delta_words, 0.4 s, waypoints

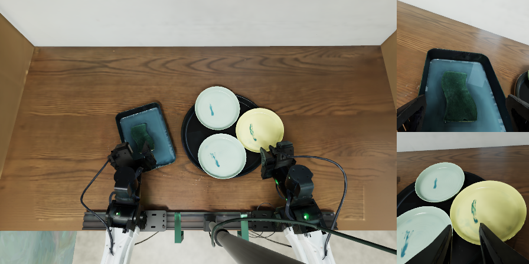R 227 775 193, -24 45 86, 97 11 22, 30. L -222 795 207, -9 37 92, 95 -25 20, 85. Camera 922, 0 95 31, 100 0 0

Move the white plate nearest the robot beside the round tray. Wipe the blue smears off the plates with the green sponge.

R left 7 down 5 tipnear 17 cw 3 tipleft 4 close 1 L right 2 up 4 away 8 tipnear 7 ccw 2 tipleft 1 close 1
